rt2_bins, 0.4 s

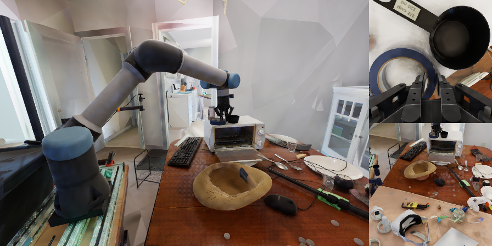R 714 370 234, 5 -5 -100, 66 -74 7, 19. Camera 230 -480 492, 23 93 -27, 97 -26 -5

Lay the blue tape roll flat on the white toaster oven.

0 128 127 129 128 128 128 124
